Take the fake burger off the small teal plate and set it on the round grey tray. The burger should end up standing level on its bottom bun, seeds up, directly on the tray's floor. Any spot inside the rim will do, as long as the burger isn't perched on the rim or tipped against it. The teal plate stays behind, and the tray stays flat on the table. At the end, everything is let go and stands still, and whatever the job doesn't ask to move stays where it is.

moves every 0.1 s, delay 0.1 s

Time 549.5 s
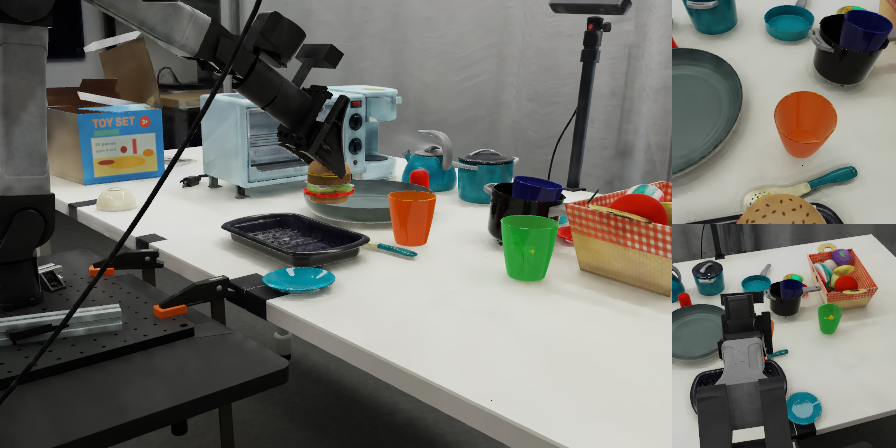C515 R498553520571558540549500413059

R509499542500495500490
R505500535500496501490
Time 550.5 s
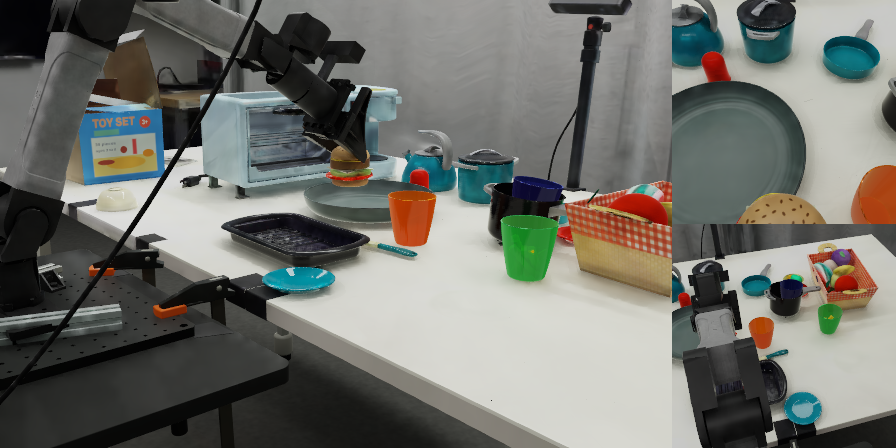C515 R507552549566556549560500420059

R497507536498492503490
R497510537497492503490
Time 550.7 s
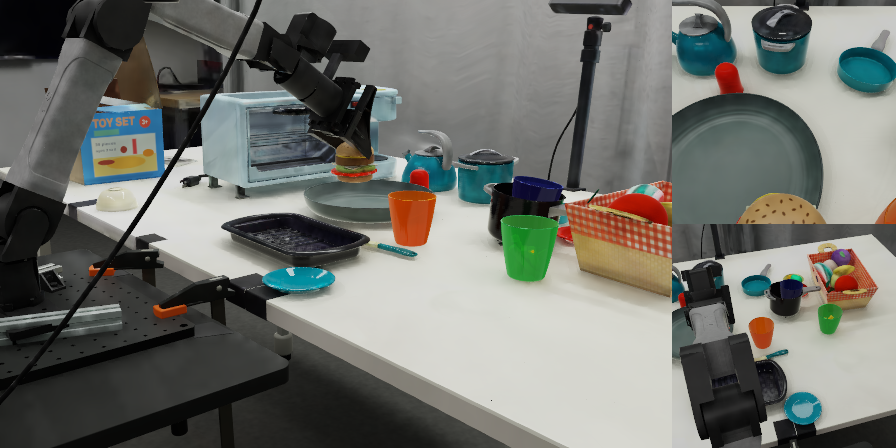C515 R509551554565555552562500421059

R501511543497491503490
R498512534497493503490
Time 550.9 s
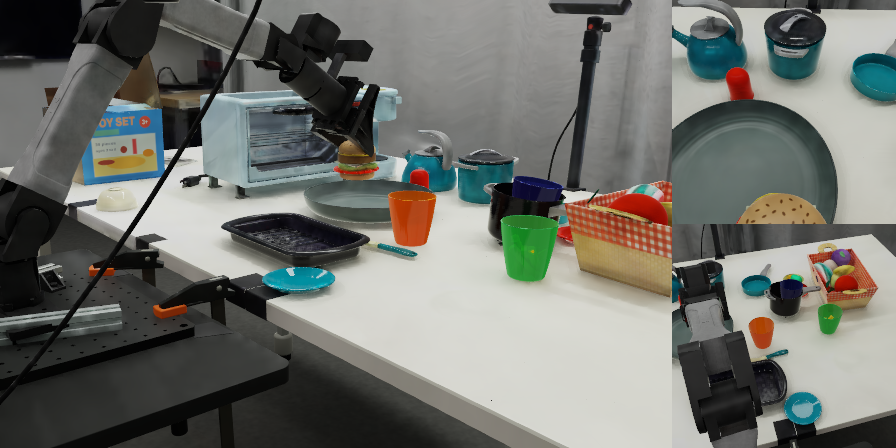C515 R510552561563555554565500424059

R494518529497493503490
R493521523497494504490
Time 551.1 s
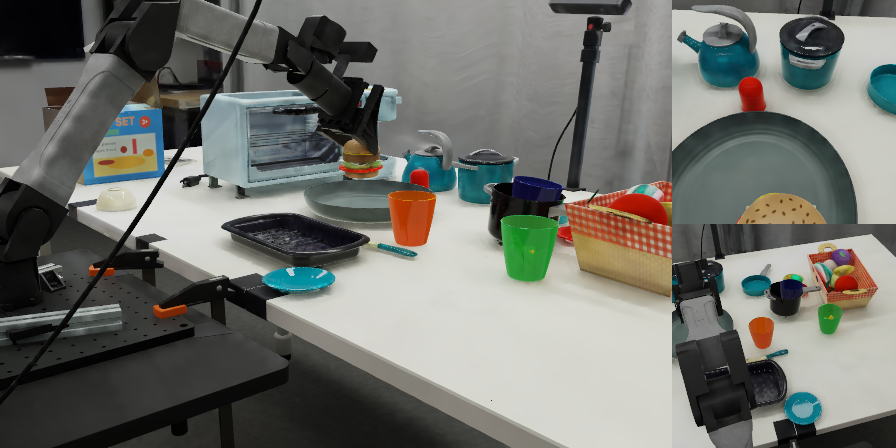C515 R512553568561555557568500426059

R495521522497494503490
R495520521497494503490
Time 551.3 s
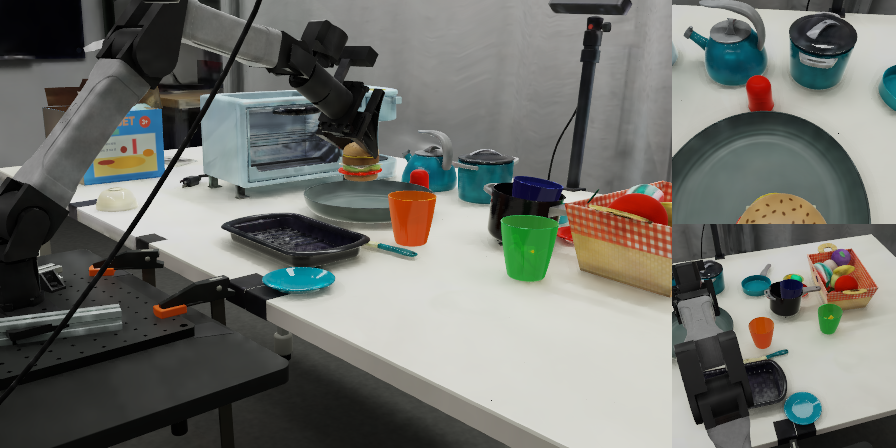C515 R512555571560556558569500428059

R494518518497495502490
R493514516498496502490
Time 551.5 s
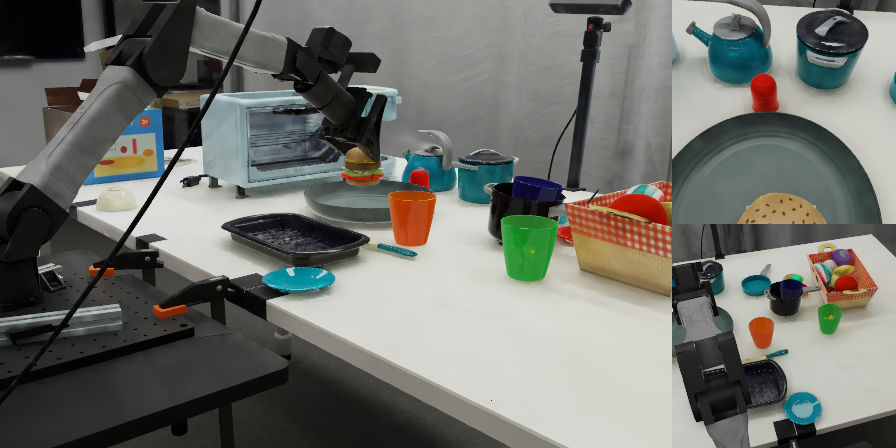C515 R513557573559556558570500429059

R492513512498497502490
R492512508499497502490
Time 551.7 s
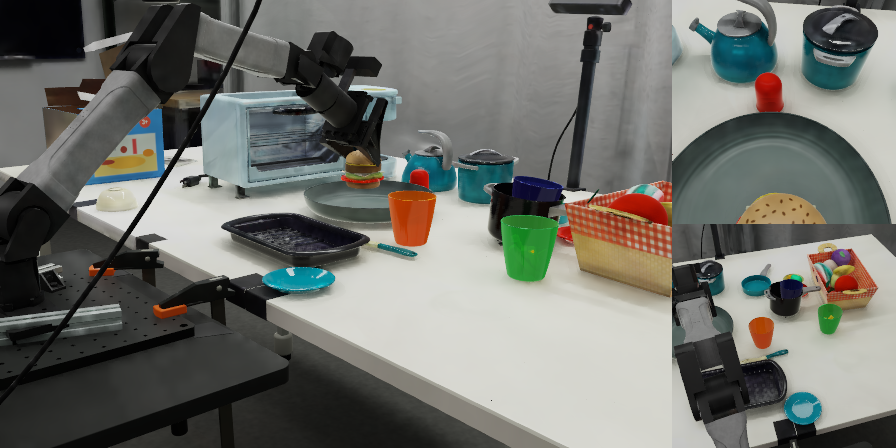C515 R513559575557557559572500430059

R492513507499498502490
R493515506
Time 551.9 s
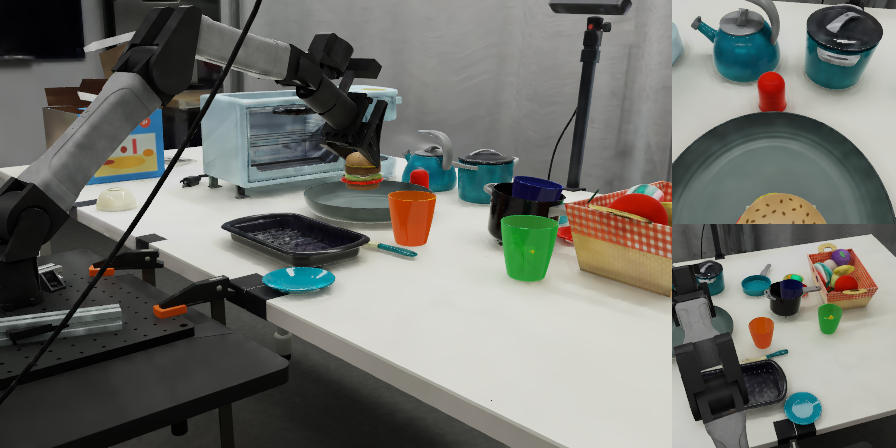C515 R513559576557557559572500431059

R493518507
R493518507
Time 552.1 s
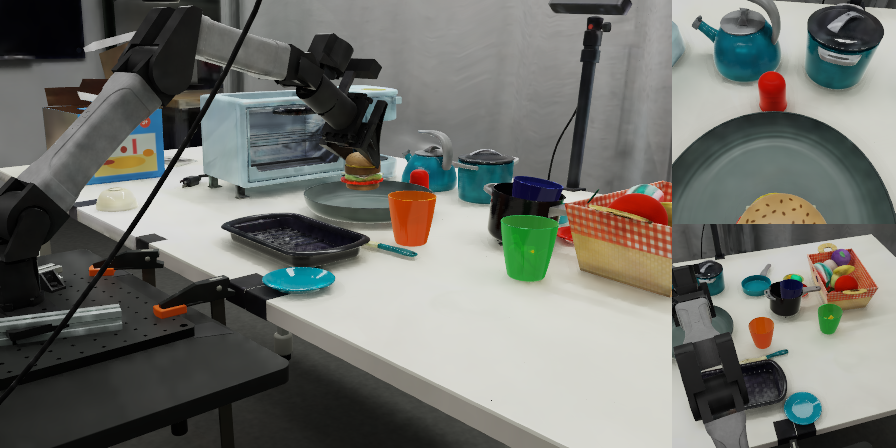C515 R513560576557557559572500431059

R493516506
R492515505
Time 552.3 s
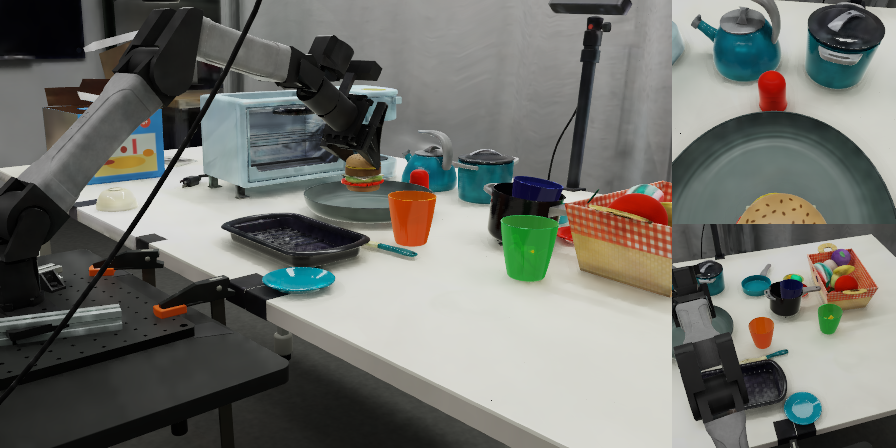C515 R513561576557557559572500431059

R492513505
R492513505
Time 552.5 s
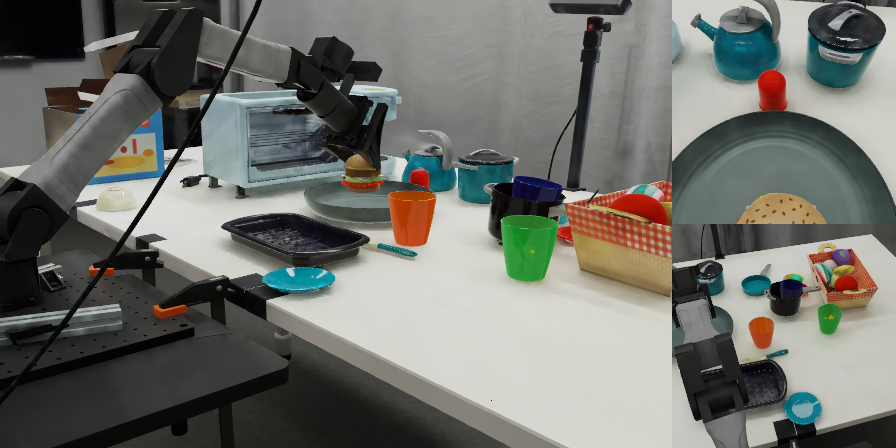C515 R513561576557557559572500431059

R492513505
R493512504
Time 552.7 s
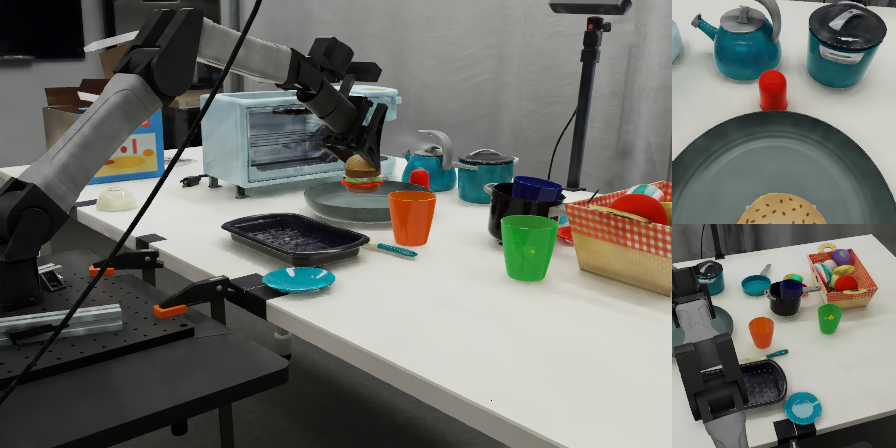C515 R513561577557557560572500431059

R495509503
R498505501
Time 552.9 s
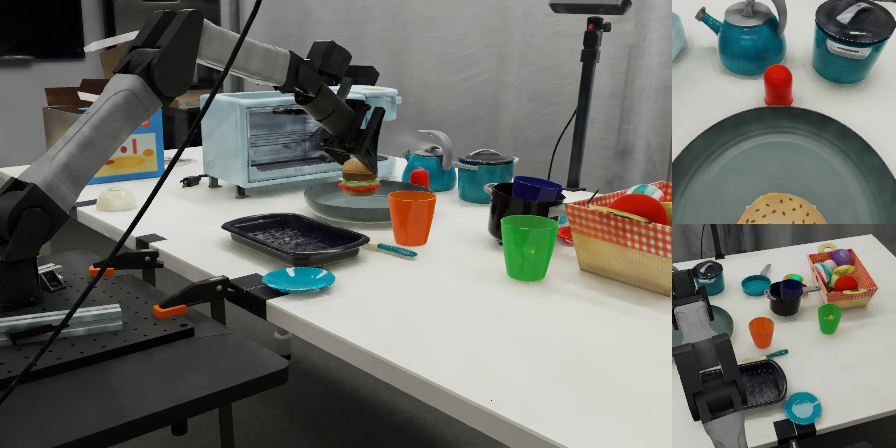C515 R511563577556558560573500432059

hold
R501499499
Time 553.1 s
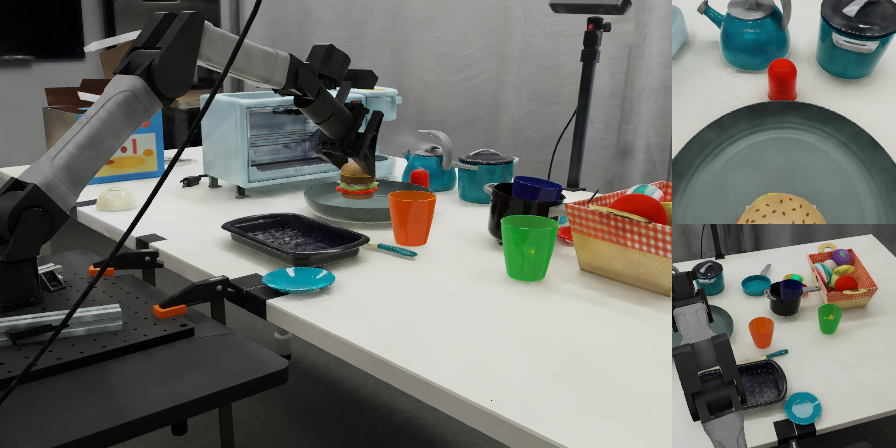C515 R511564578555559560573500432059

R501498499
R501498499
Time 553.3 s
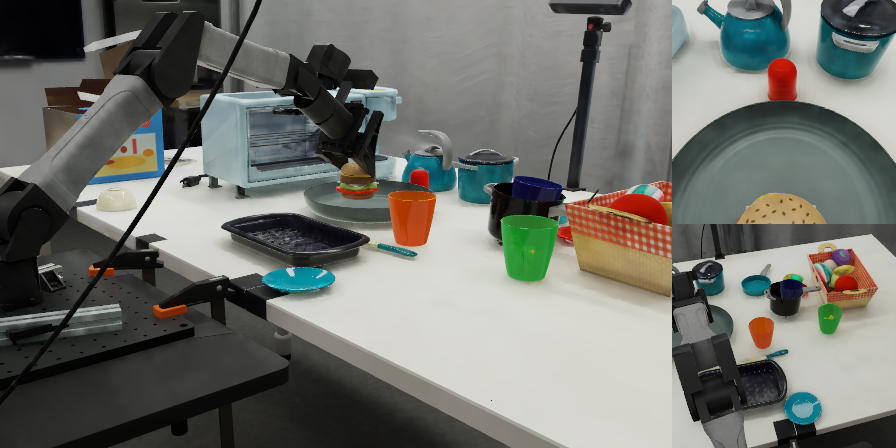C515 R511565578555559560573500432059

R501498499
R501497499
R501497499
R501498499
R501498499
R501498499
R500498500
R500498500
R500498500
R500498500
R500498500
R500498500
R500498500
R500501500
R500504500
R500506500
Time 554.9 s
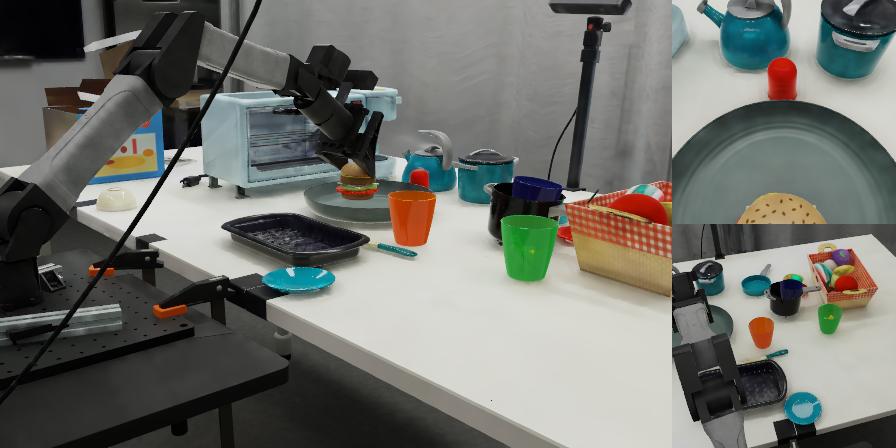C515 R511565578555559560573500432059

R501506500
R501506501
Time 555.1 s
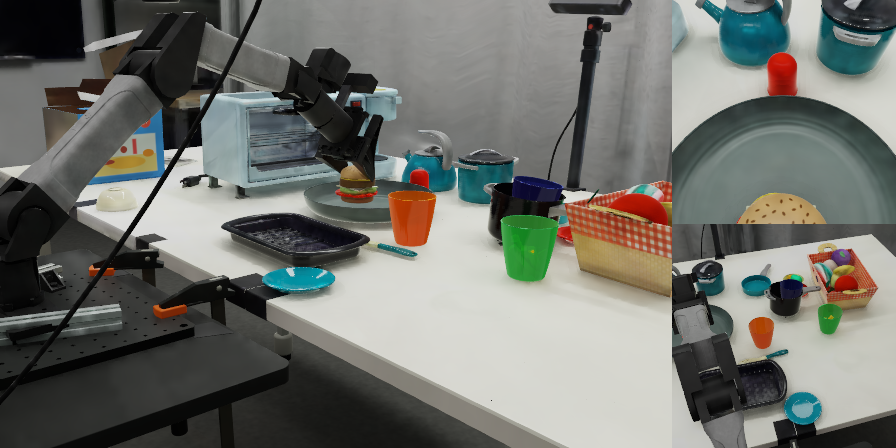C515 R510566577555559559573500432059

R501505501
R501507501
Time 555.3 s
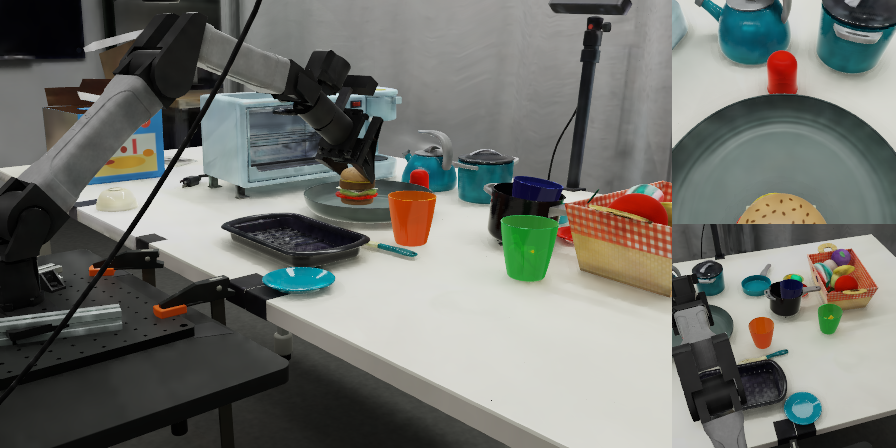C515 R510567577555559559573500432059

R501508501
R501507501
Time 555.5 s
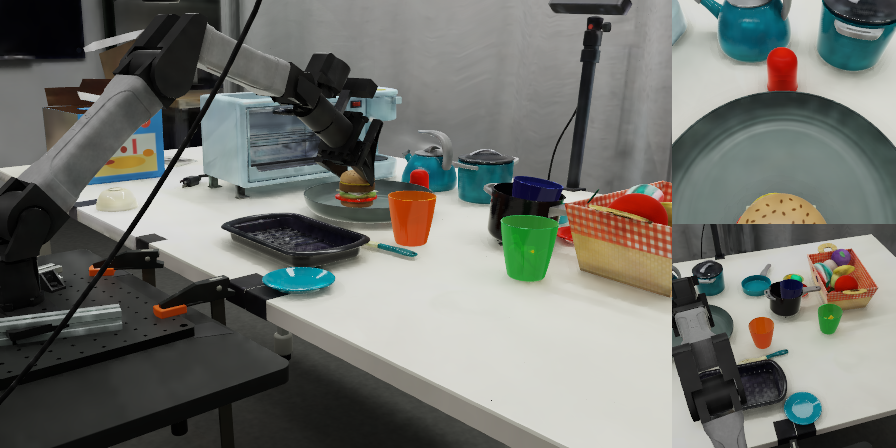C515 R510568577555559559573500432059

R501509501
R501510501
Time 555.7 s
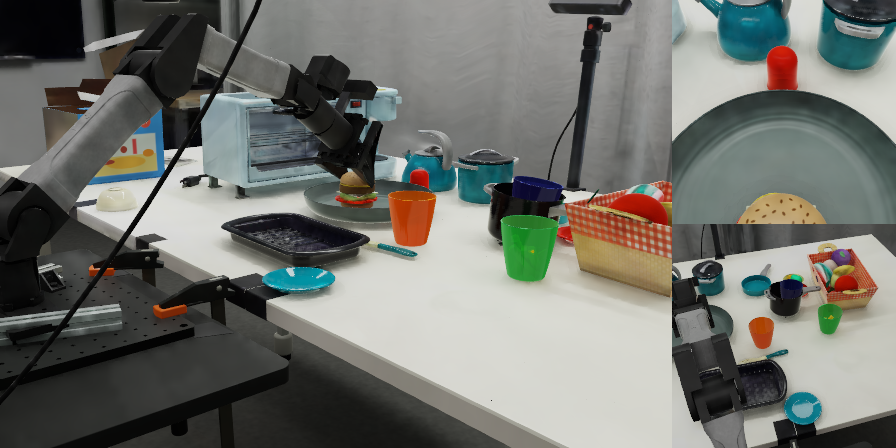C515 R510569577555559560573500432059

R501509501
R501507501
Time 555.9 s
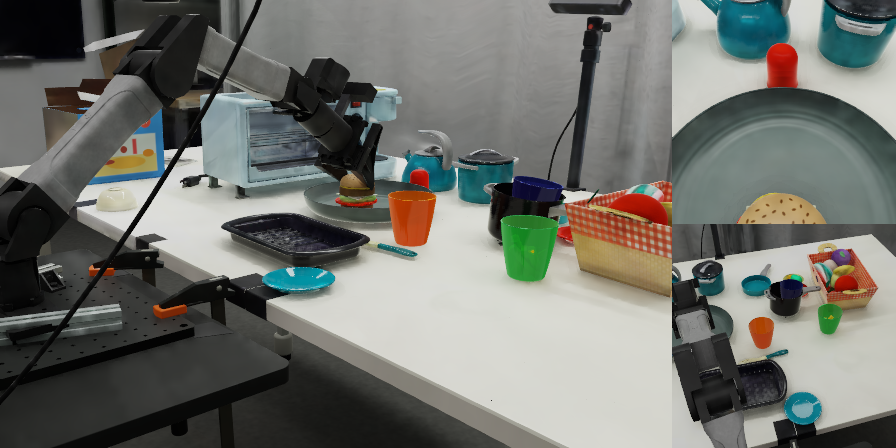C515 R510570577555559560573500432059

R502506501
R501506501
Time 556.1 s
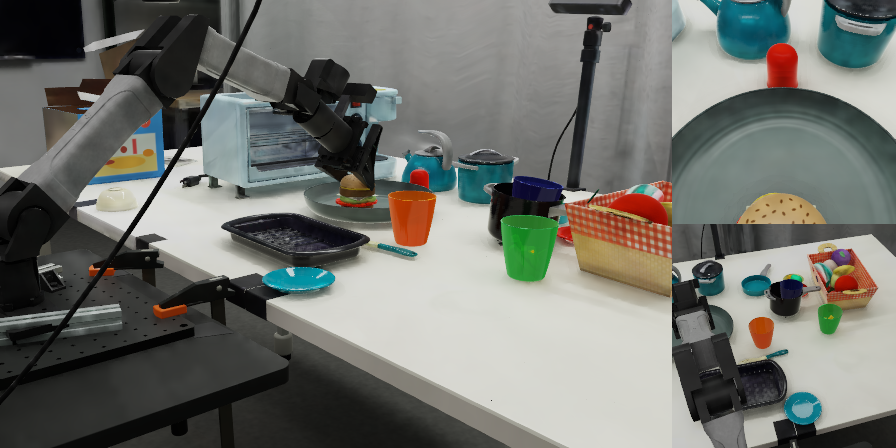C515 R510570577555558560573500432059

R501506500
R500506500
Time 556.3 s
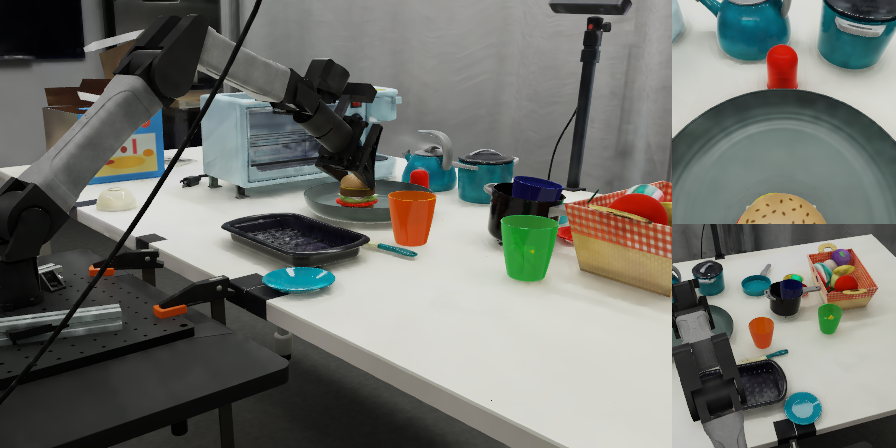C515 R511570578555558560573500432059

R500507500
R500507500
R500507500
R500507499
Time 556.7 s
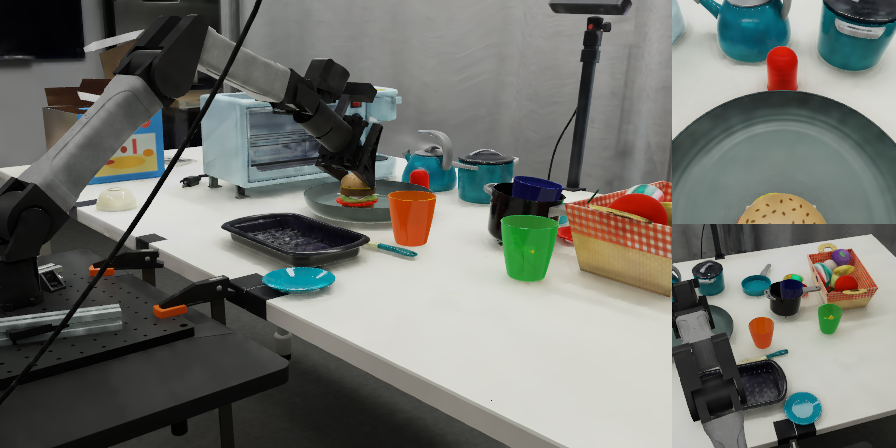C515 R511570578556557560573500432059

R500506499
R500503499
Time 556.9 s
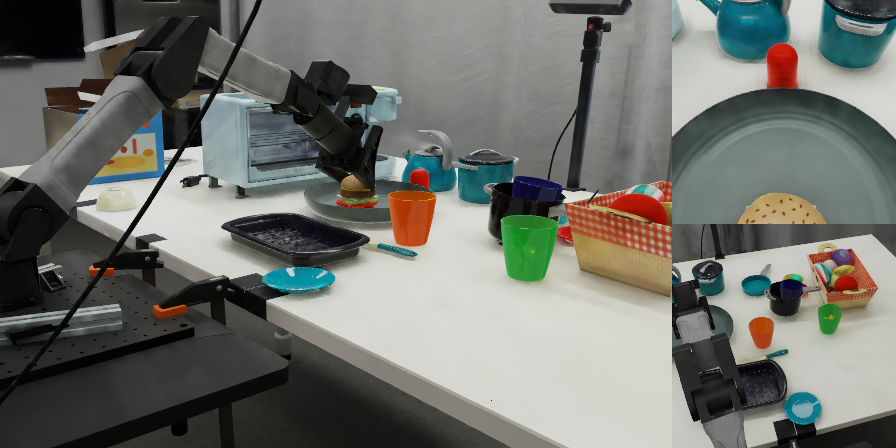C515 R511571578555558560573500432059

hold
hold
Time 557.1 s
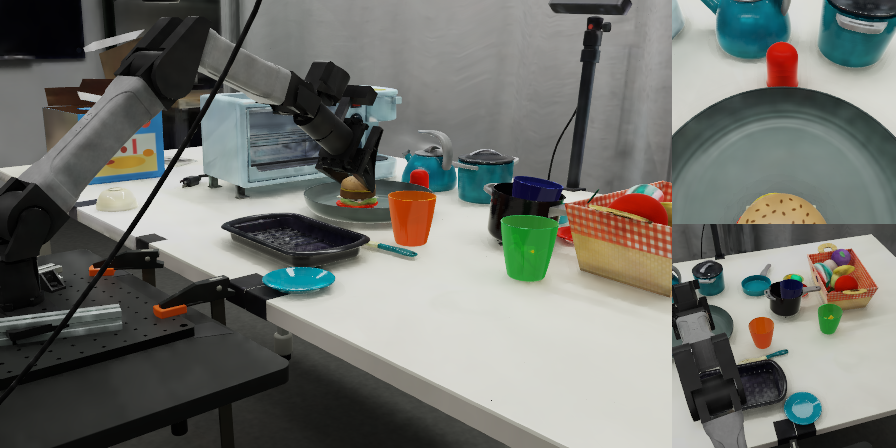C515 R511571578555558560573500432059

hold
R499504500
R499507500
R500508500
R500508499
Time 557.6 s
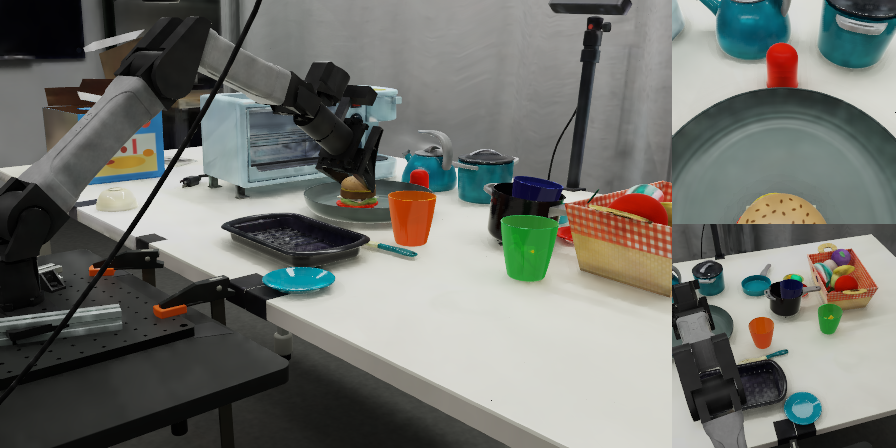C515 R511571578555558560573500432059

R499508498
R500500500500500500490
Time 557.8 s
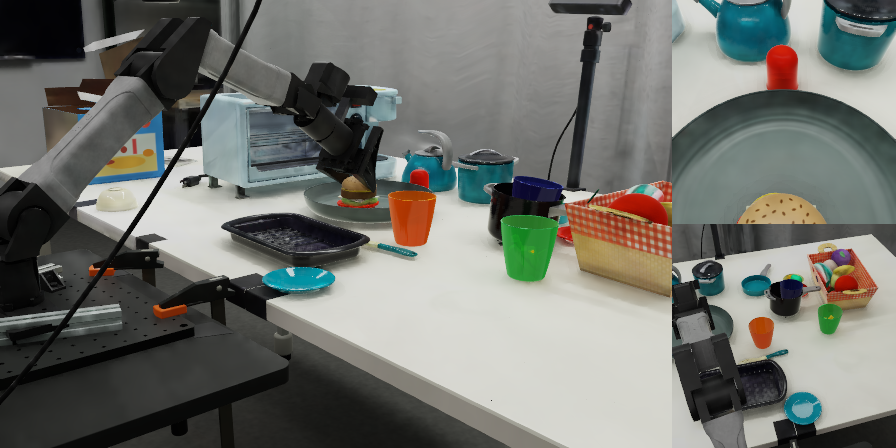C515 R511571578556557561573501432059

hold
hold
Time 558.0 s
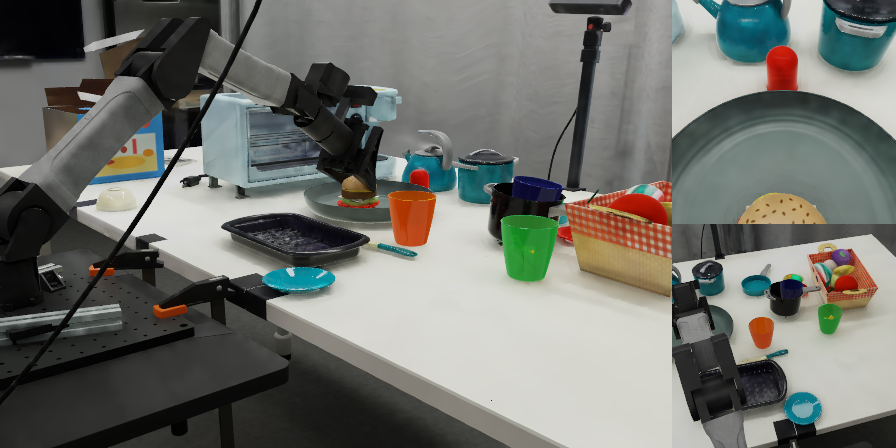C515 R511571578556556561573501432059

hold
R500501500500500500516
R500501500500500500516
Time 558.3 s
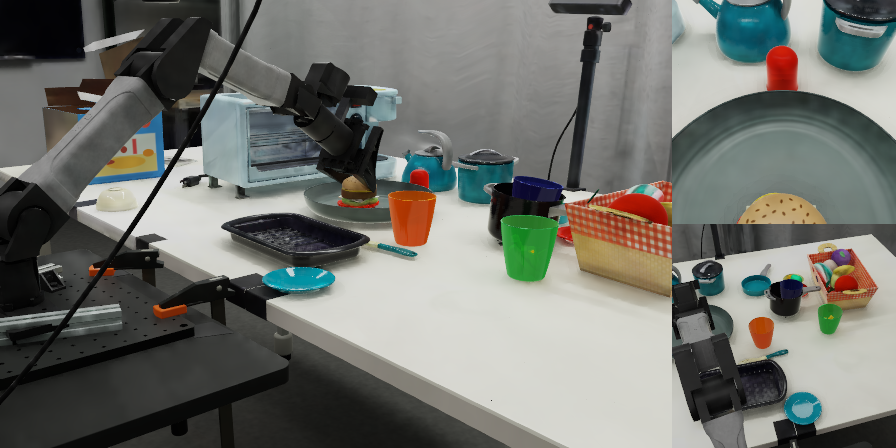C515 R511571578556556561573501432059

R500500500500500500516
hold
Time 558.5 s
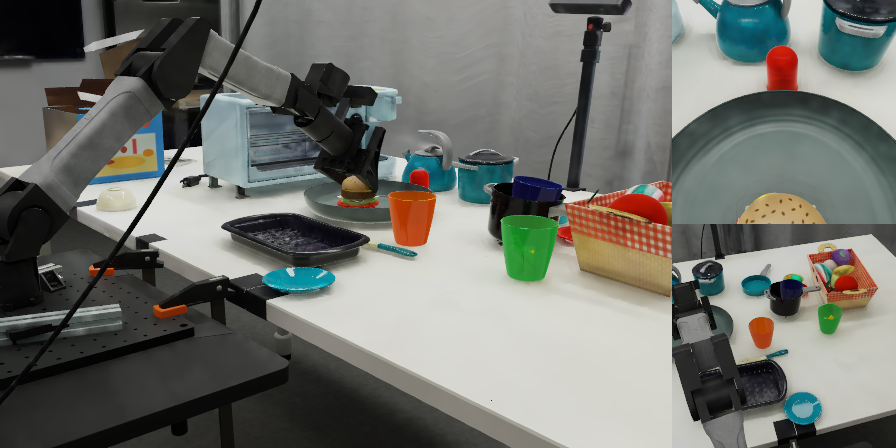C515 R511571578556556561573501432074

hold
hold
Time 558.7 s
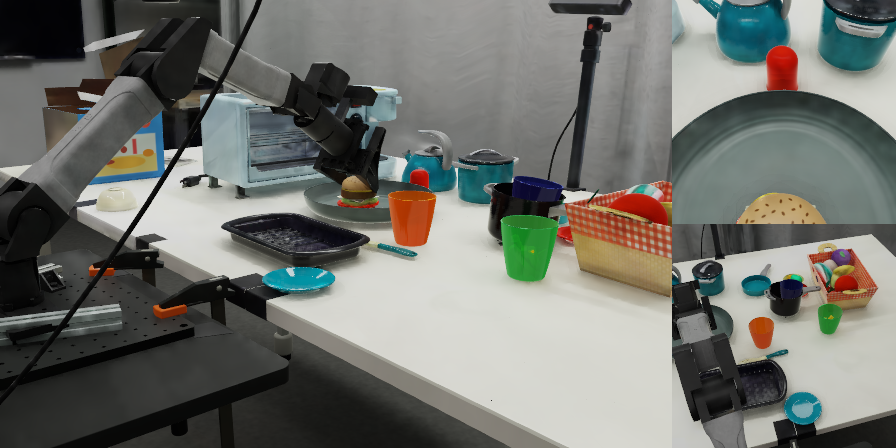C515 R511571578556556561573501432075

hold
R499495499
R499490499
R497476497
R496463495
R488449487
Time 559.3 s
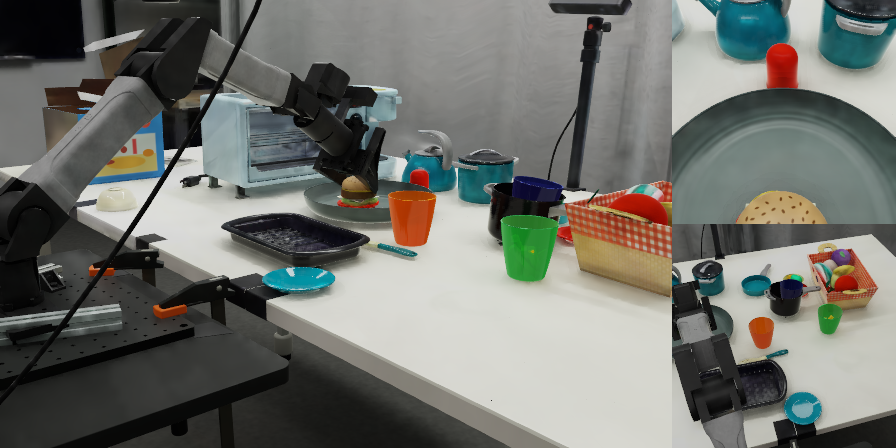C515 R511572578555558560573501432075

R482432481
R480431479503500497500
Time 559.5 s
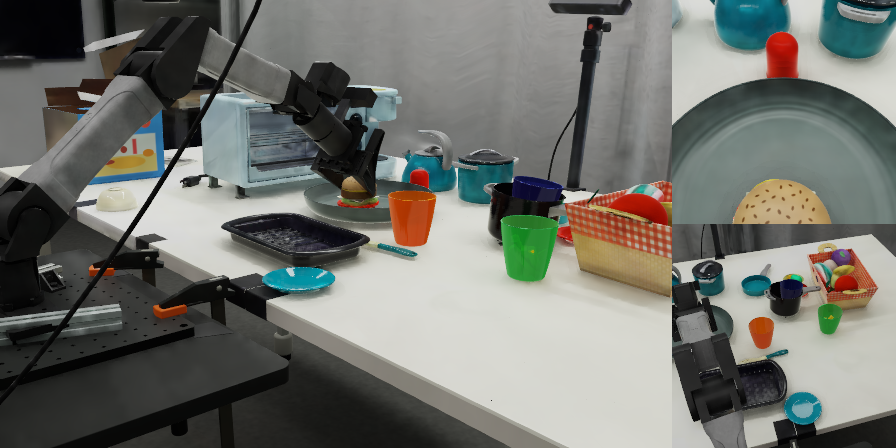C515 R509571576554561558573501432075

R483437482504500496500
R488453486504500496500
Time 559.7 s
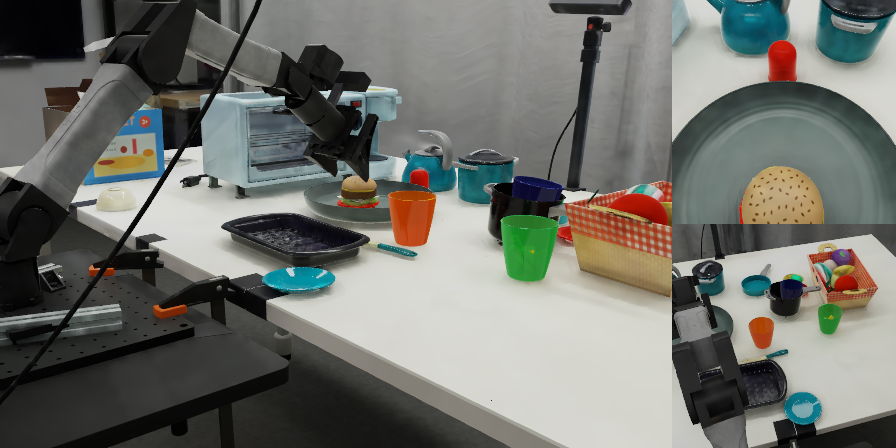C515 R506563573554560559573501432075

R489472487
R490481489
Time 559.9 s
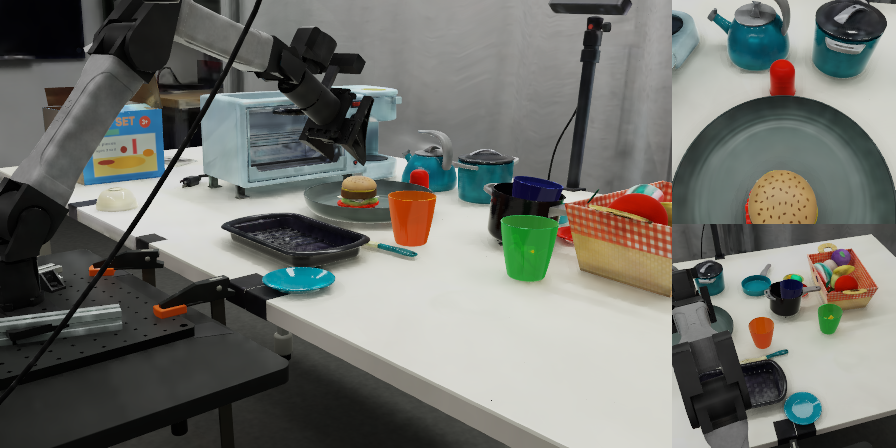C515 R504557571555558560573501432075

R493479492
R495471493503500497500
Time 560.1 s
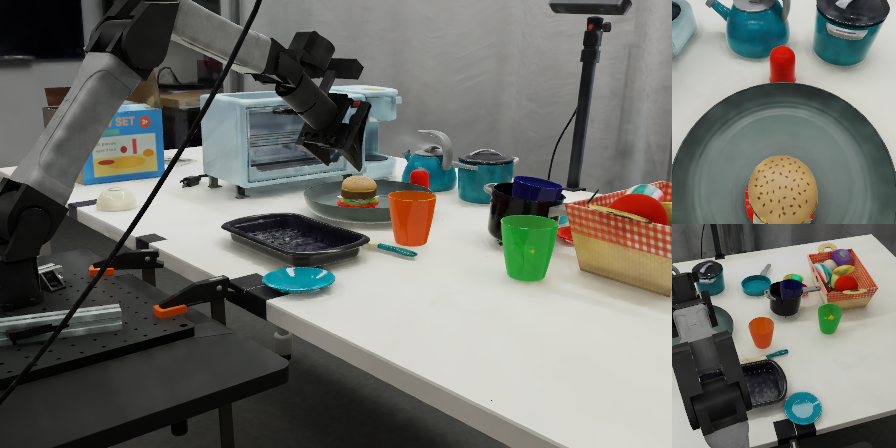C515 R503560569554561558573501432075

R495463494505500496500
R494461493505500495500
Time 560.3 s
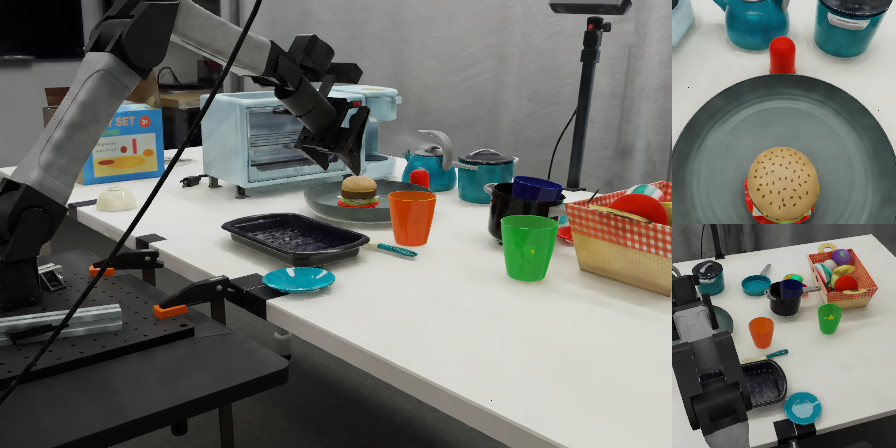C515 R502561569553561558573501432075

R495463495505500495500
R497466498505500496500
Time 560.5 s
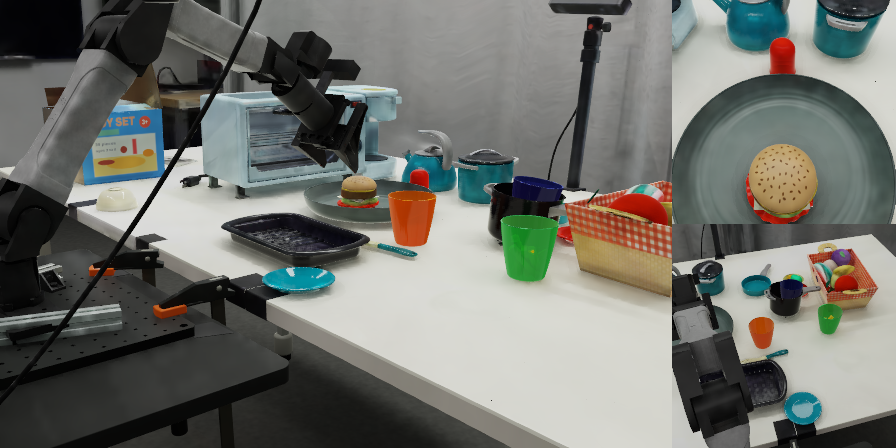C515 R501560567554561558573501432075

R499469500505500496500
R500471500504500496500
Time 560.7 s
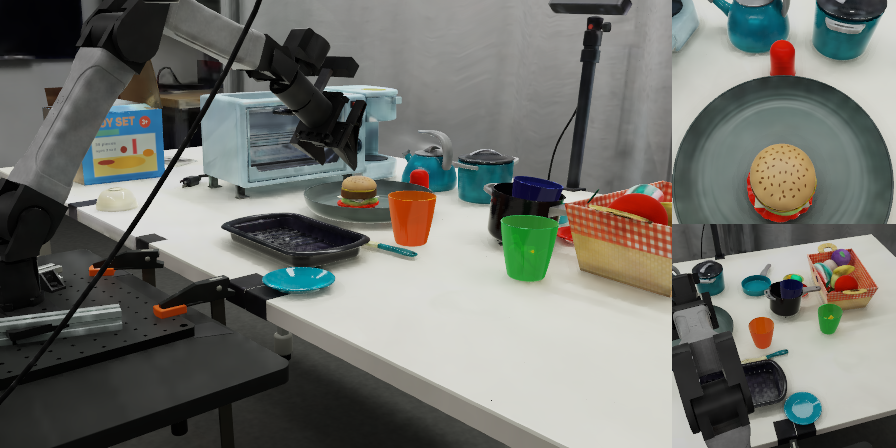C515 R501559567554561558573501432075

R500471500504500496500
R500471500504500496500
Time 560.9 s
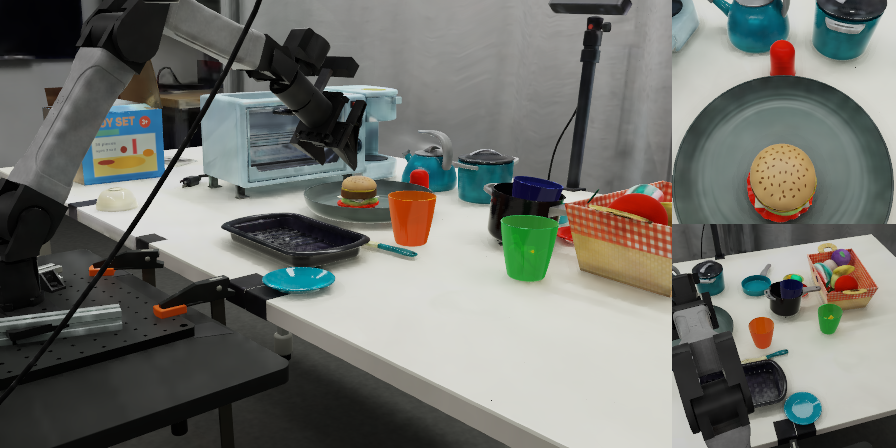C515 R501559567554561558573501432075

R500473499504500496500
R500478499503500497500
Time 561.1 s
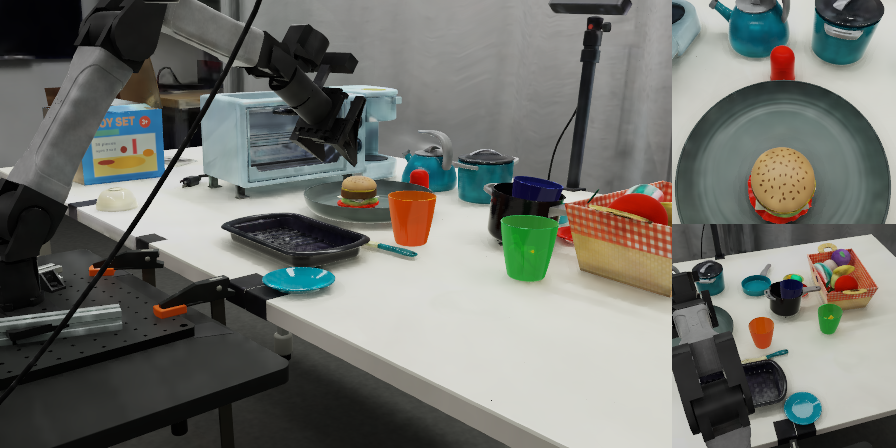C515 R501557567554560559573501432075

R500489500
hold
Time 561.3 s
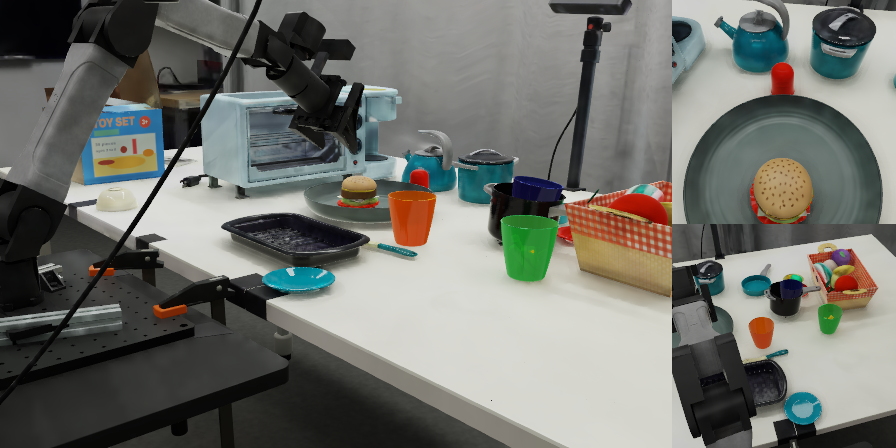C515 R501550567556556561573501432075

R500507500
R501508500
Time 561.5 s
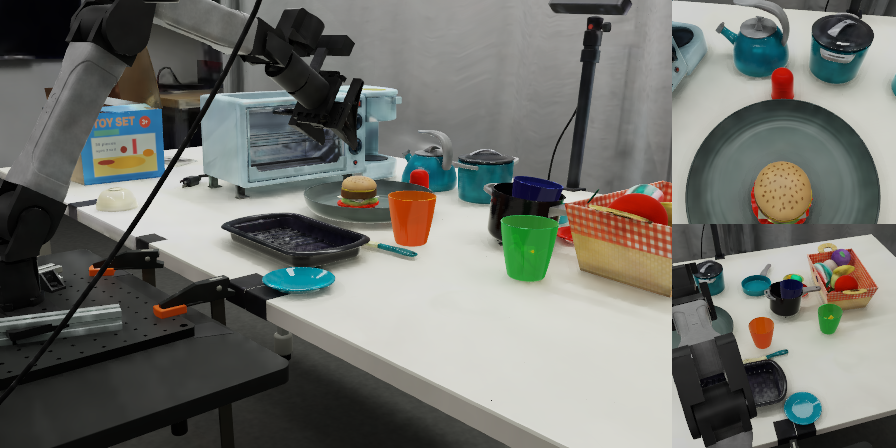C515 R501549567556556561573501432075

R500507500
R500507500
R500507500
R500507500
R500507500
R500507500
R500507500
R500506500
R501505500
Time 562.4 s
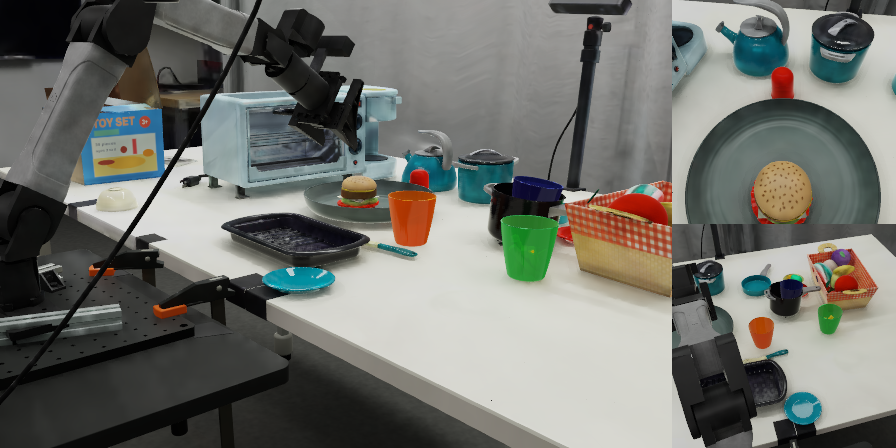C515 R501550567556556561573501432075

R501503500
hold
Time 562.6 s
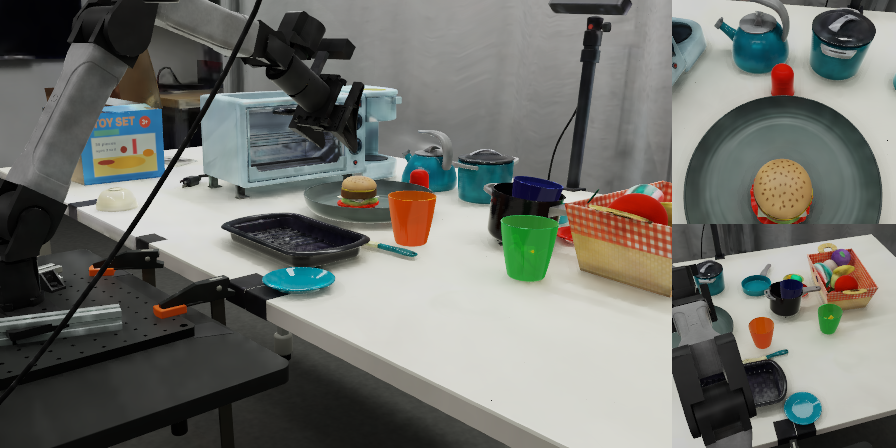C515 R501551567556557561573501432075

hold
R500498500
